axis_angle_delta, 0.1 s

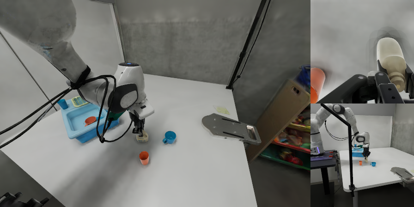R 596 -107 60, 0 0 -100, 96 27 0, 22. Camera 295 -332 503, 74 34 -58, 40 -92 -3

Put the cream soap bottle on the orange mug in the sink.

position: -0.2 0.7 4.4; rotation: 0.18 0.47 0.86 0.1; gripper: 0.0
